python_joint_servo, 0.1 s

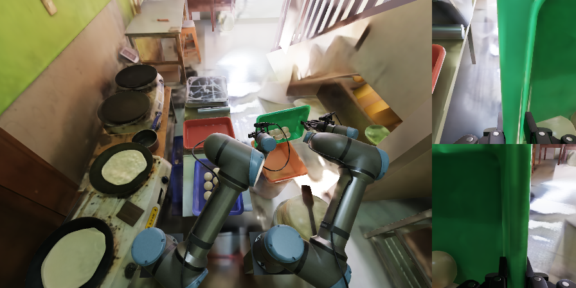R joints -122 -158 -65 -6 145 -42, 769 -612 139, 77 49 -41, 53 -85 -3, 17. L joints -125 -150 -80 7 116 -27, 697 -280 122, 80 -2 -60, 1 -100 6, 23. Camera -122 0 1053, 62 -1 -79, -2 -100 -1
right.servo_j([-2.135, -2.766, -1.140, -0.106, 2.535, -0.738])
right.gripper.move(0.017)
left.servo_j([-2.187, -2.617, -1.398, 0.114, 2.032, -0.467])
left.gripper.move(0.023)

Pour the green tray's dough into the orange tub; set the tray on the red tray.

right.servo_j([-2.162, -2.864, -1.070, 0.131, 2.651, -0.609])
right.gripper.move(0.000)
left.servo_j([-2.231, -2.669, -1.389, 0.286, 2.150, -0.389])
left.gripper.move(0.000)
